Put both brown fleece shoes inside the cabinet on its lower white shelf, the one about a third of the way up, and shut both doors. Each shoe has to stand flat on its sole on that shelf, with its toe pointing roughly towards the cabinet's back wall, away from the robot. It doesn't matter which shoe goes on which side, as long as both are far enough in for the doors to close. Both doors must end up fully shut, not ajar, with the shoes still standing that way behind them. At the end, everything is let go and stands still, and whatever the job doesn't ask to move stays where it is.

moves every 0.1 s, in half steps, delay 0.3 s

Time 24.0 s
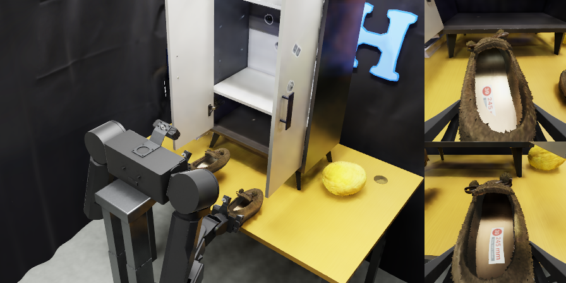C535 R525834602556533576581500441076e478824492 L488816650565530570573500432075e386822617

B499521500
B499521501
B498521501
B498521501
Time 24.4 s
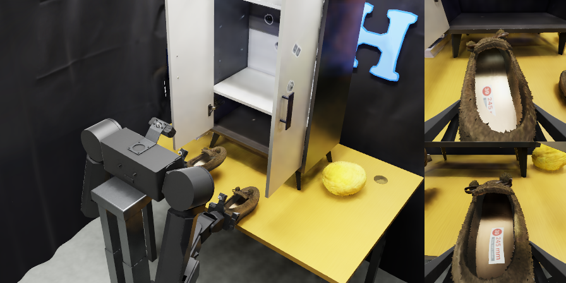C535 R521834606556533576581500441076e475824495 L484816654565530570573500432075e382822620

B498521500
B499516500
B499511500
B499506500
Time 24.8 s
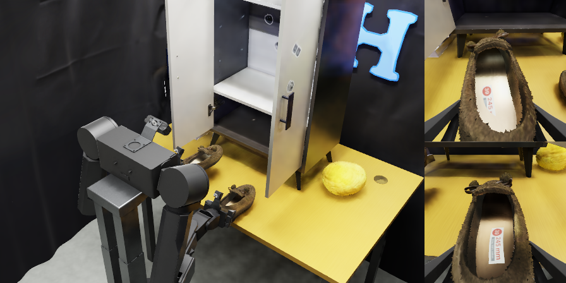C535 R517834609556533576581500441076e471824498 L480816657565530570573500432075e378822623

hold
hold
hold
R509474511 L505484506
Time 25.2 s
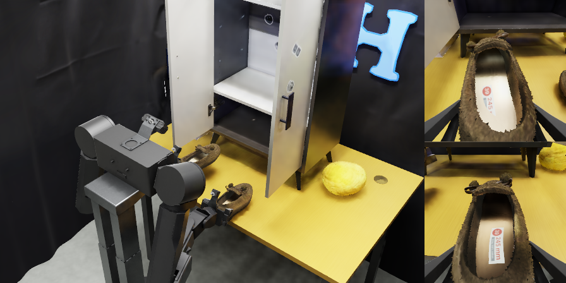C535 R515834611556533576581500441076e469824500 L478816659565530570573500432075e376822625

R520450520502498499490 L510470512502502499490
R538408536509496495490 L517446520505504496490
R554380548513496491490 L525428529505504493490
R561370548514498488490 L524420532506506492490
R558378543512498490490 L523426530508506494490
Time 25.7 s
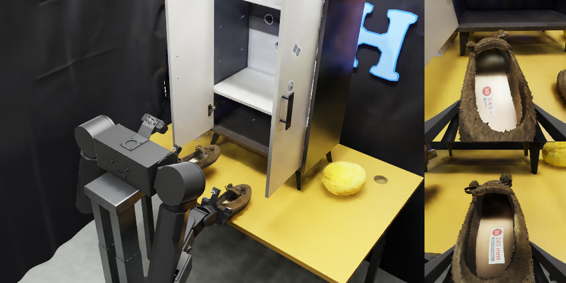C535 R514831612553537576582501442076e470824502 L478815659565533569573500431075e377822626

R551382541512496492490 L519426529506504495490
R549380539509496492490 L520424530506504495490
R548376538511498491490 L523412527506504495490
R544372536511500491490 L520408527506504495490
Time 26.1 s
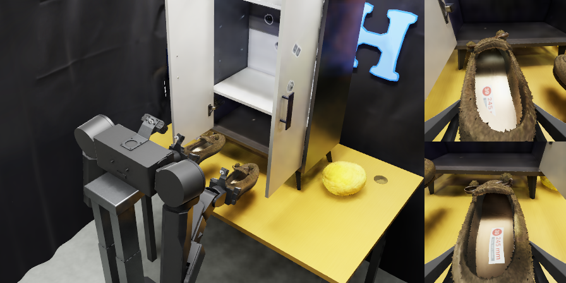C535 R523812620552533579583502445076e481828514 L483803663568530567570499429075e382820634

R537374534509500492490 L521398524508502494490
R533370532510498494490 L521394522503502495490e566478546
R526368530510498497490 L525384521505502493490e577472547
R522368529510500497490 L526376518504502489490
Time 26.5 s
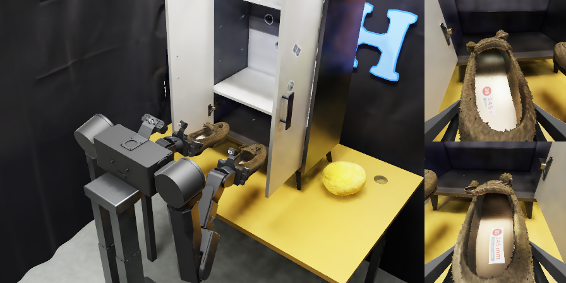C535 R531792627551530580584500446076e495828530 L486790667570529565568500427075e390817643

R515366530510500497490 L524372516505500493490
R512368527509500495490 L521372516503500495490
R514366525509500495490 L526368515505502490490
R515370524507500496490 L526374515505500493490
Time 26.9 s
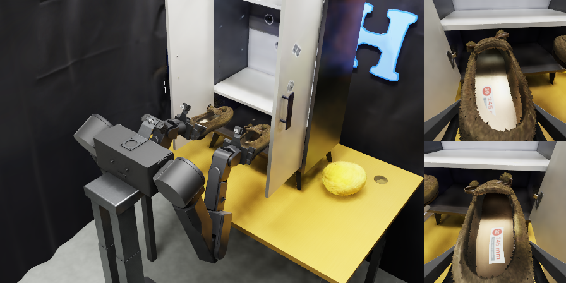C535 R535771632551529581585500447076e508822549 L490771671571529564567500426075e403811652

R511416519506500498490 L519422510
R507466515 L514464507
R503506510 L505502506
R505508509 L505506506
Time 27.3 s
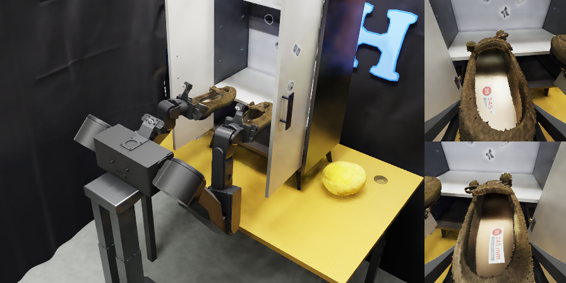C535 R537748635551524582585500447076e519811567 L493748673572525565567500426075e417799663

R505508509 L505506506
R505508509 L505506506
R502506509 L505504503
R501502504
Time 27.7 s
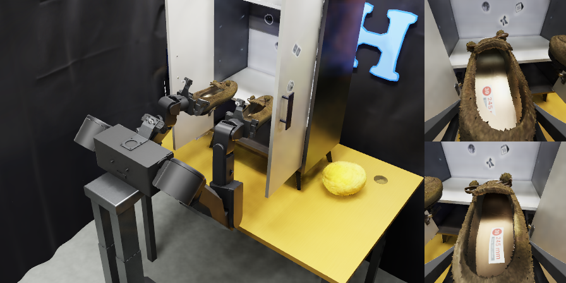C535 R537745635551523583585500447076e521809570 L493745673572523565567500426075e419797664

hold
hold
hold
hold
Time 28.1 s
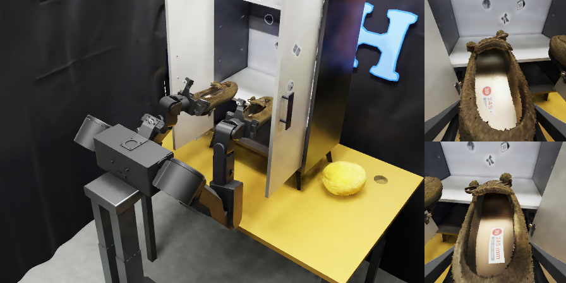C535 R538746636551525582585500447076e520809570 L494746674572524565567500426075e420797664

hold
R516500525500504500490 L521500522498498501490
R533500551498506501490 L543502542498496501490
R528504545497506503490 L537500537
R530490545500506500490 L535494538498496501490
R534486550502508499490e527470519 L544490546499494498490
R544490565499508498490e533460527 L555490556499492498490
R530492548495506494490 L541494542
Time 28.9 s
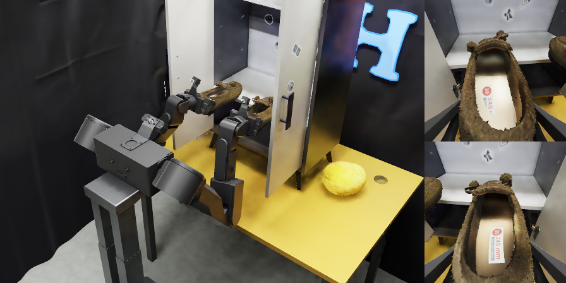C535 R542748644552527581584501445076e520807573 L500748680570527567569500428075e422796664

R538496541496508498490 L536496543498496501490
R541492552499508498490 L544492552498494501490
R546488563497508497490 L555488556497494500490
R530488548499506498490e527462522 L541492542
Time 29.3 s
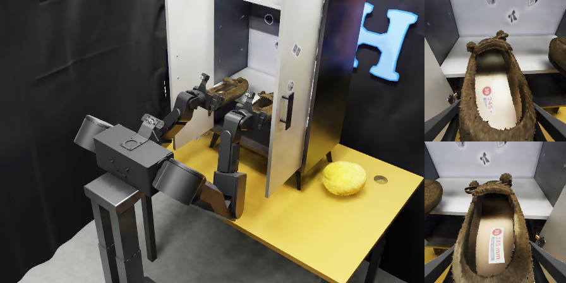C535 R548749654555527579582502442076e523803577 L508748688567527569572500430075e427793665

R532492547499506498490e528462518 L536496543498496501490
R538490554496504495490 L541496552500494500490
R554492557496508498490 L554490557499494498490
R539492540 L536492540
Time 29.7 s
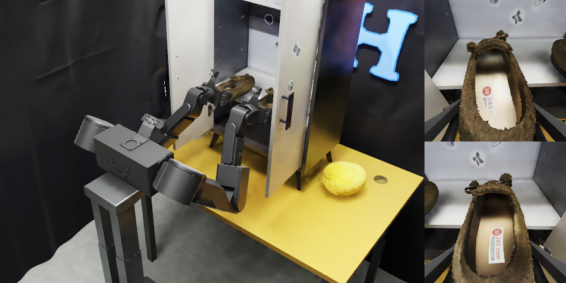C535 R555749664558528576579503439076e525798581 L517749697565528571574500433075e432789665

R535496541 L536498543497498503490
R538492551500502500490e526454518 L540496553
R546488558e529440525 L548490559
R551486557496502495490 L546494560497498500490
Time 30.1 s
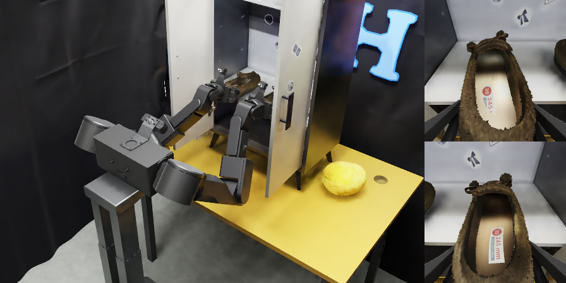C535 R563750673561529574577500436076e528792585 L525750705563529572576500435075e437785666

R556496550 L545500559
R553502544496504501490 L539500556497498503490
R536496530 L525496539
R522490529498500501490e516458513 L520494533
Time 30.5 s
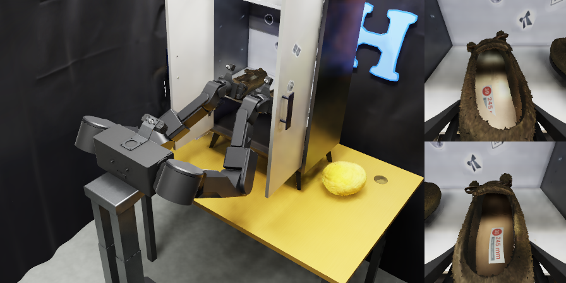C535 R570751685561529574577501436076e531785589 L534751715563529572576500434075e442780667

R519488528e518458511 L520496527497500500490
R527488522496502495490 L522490523
R526494515 L518490521
R520490512 L511494519
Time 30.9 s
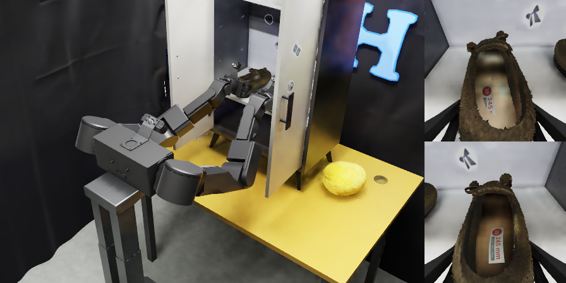C535 R576753692560532573577502436076e533779592 L540753723561532572576501435075e446775667

R516496507497500500490 L507496515497498500490
R512500505 L506500510
R512504505497502503490 L506506510496500501490
R512508505 L506510510494500502490
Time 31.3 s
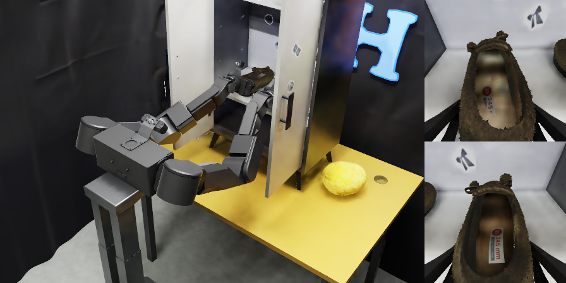C535 R580754695561532573576501436076e534774593 L543753726561532572576501435075e448771667

R511510507e513480500 L503510510494500502490
R507510502e513484497 L502510506
R509512498490500498490 L500510503
R516512491493502501490 L500510503
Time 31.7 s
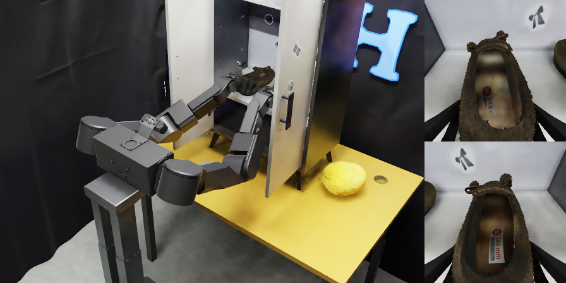C535 R581754696560532573576502436076e534772594 L544753728561533572576501435075e449769667

R518510490494504500490 L500508503
R518508490494504500490 L500508503
R516508491 L500508503
R516508491 L498506501
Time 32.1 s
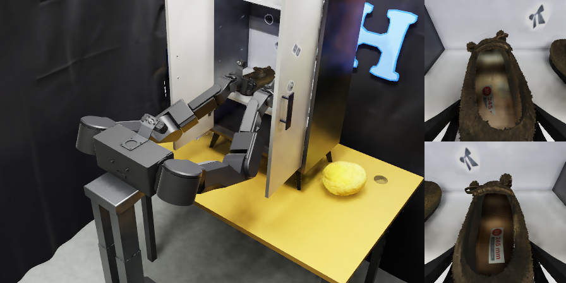C535 R579754698559533573577502437076e535771594 L545754728561533572576500435075e450769667

R513508491 L498506501
R509508495 L498506501
R505506496 L498504501
R502506499
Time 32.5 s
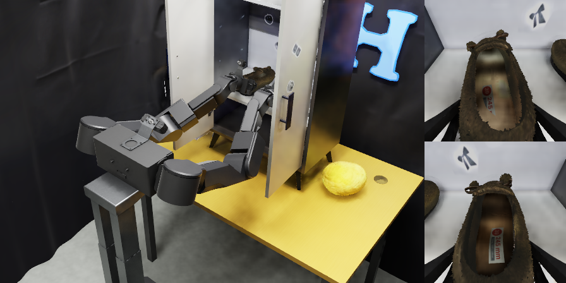C535 R580754697560534573577500436076e535770594 L545754728561534572576500435075e450768667

R502504499
R502504499
R502504499
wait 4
R500502500500500500525 L498500501500500500526
R500502500500500500525 L498500501500500500526
R500502500500500500523 L500498503502500499523
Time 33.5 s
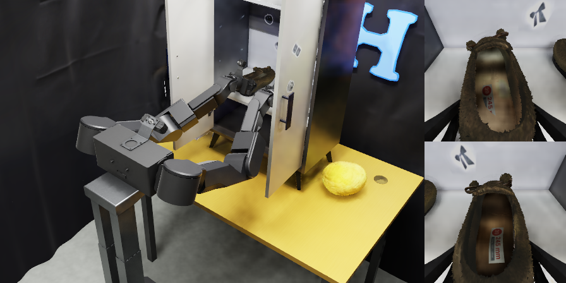C535 R581754697560534572577500436076e536770594 L544754728561534571576500435075e450768667

R493490504504498499505 L500490500503500497505
R488488505 L500492497
R488490505 L502492499
R488492505 L502492499
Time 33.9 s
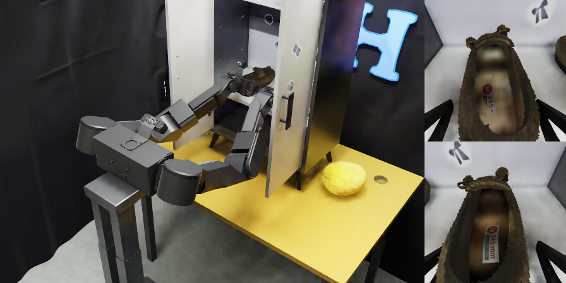C535 R583756696561536571576500435099e536770594 L544756728561536571576500435099e450768667

R478488490 L487494485
R468486472 L474492470
R457488455 L461490451
R456488443 L448494447
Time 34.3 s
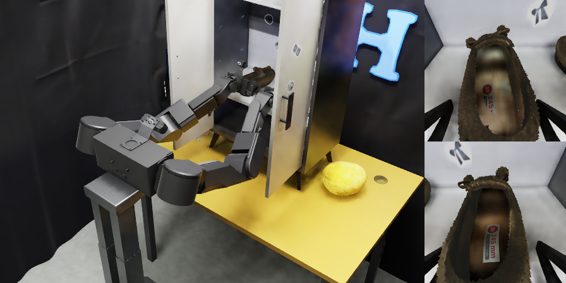C535 R582756696560536571576500435099e536771593 L544755728561536571576499435099e449769667

R466482453503500495500 L458494454
R461478454503498495500 L462490449506502498500
R456480448 L455492444
R453486438505500496500 L448498439
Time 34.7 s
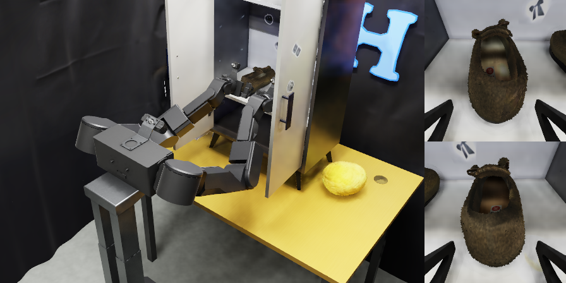C535 R574756688560537571576501435099e535779589 L537755720560537571577498436099e445776667

R469492458 L465500459
R468494459506498495460 L465500459506502498460
R466498448505500493460 L454508452506500498460
R457508434505500493460 L444518443506502498460
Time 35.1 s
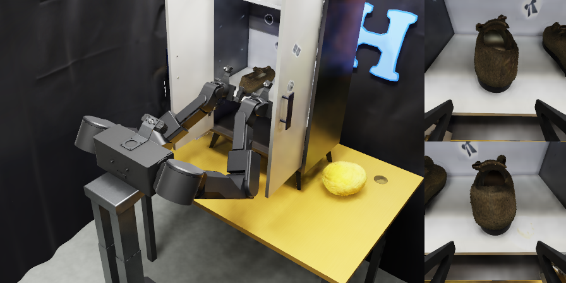C535 R566755678560536571576501435099e535786583 L529754711560536571577498436099e439783666

R470508455505500496460 L461516460504502499460
R471502456506498495460 L462510461507502496460
R470506446508500494467e499532459 L452514456509500495467
R463518435508500494486 L442530447507502496487
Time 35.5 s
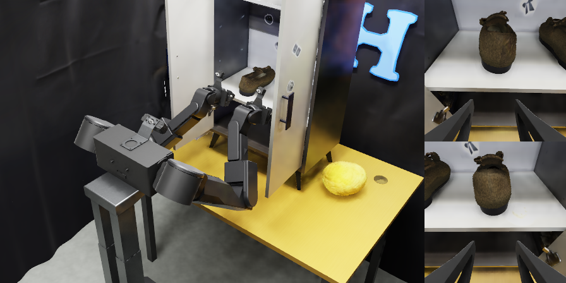C535 R559757669561534572576501435041e534793577 L521755702561533572577498436041e434790664

R472516455503498495500 L462524461
R471508456505498493500 L460516463506502498500
R469508448508500494500 L452516456507500496500
R460522434506500495500 L441532445506502498500
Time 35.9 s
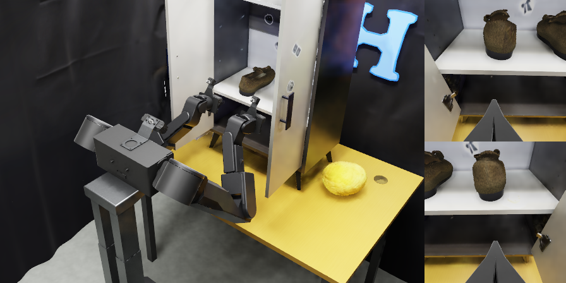C535 R554760659562529573576501435000e533800570 L512759695562529573577498436000e427797662

R472518455 L461526460
R474508457506498495500 L461516460506502498500
R470508446508500494500 L452516456509500495500
R459524433505498493500 L443530446506504495500e444548456
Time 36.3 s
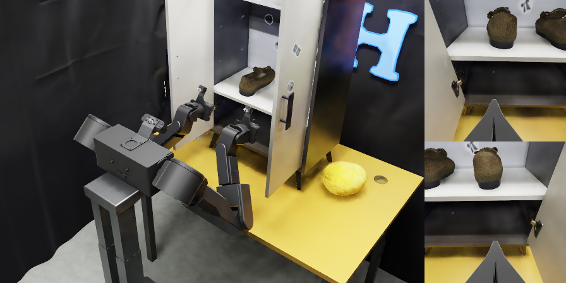C535 R548764649562525574576501435000e530806562 L504762688562525574577499436000e419803658

R470518455 L461524460e460536466
R475508455506500495500e472528461 L458514462505500496500
R472508448508502494500e464532454 L449510462508498494500
R461526439506498498500 L443526451505502496500
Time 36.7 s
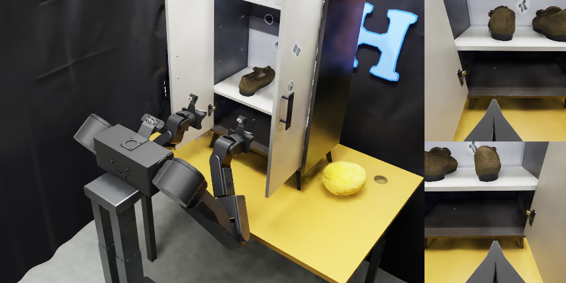C535 R542767640563521575577501436000e526812553 L496767680563521575576499435000e412810653

R471514456 L459524461
R479504463505500496500 L467512468504502499500
R482502466506502495500 L470508471505502496500
R477512467 L470518468502502499500
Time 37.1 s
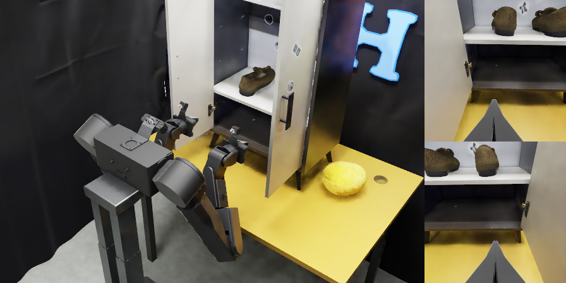C535 R536771631563517576577501436000e520818544 L487770674563516576577499436000e404815646

R484510472 L475514474503502500500
R489502478503498497500 L481508477
R492500481 L483508483503502500500
R491506484 L484508485
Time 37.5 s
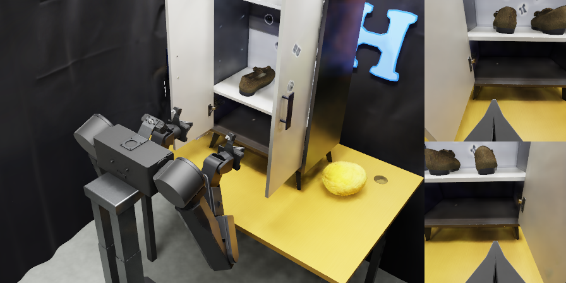C535 R533772624564514576576501435000e517820537 L481771669563513576577499436000e398817643

R491502487502500499500 L486508483
R490502485 L484508485503500500500e482508481
R490506485500500497500 L486506483
R494502490 L490508488
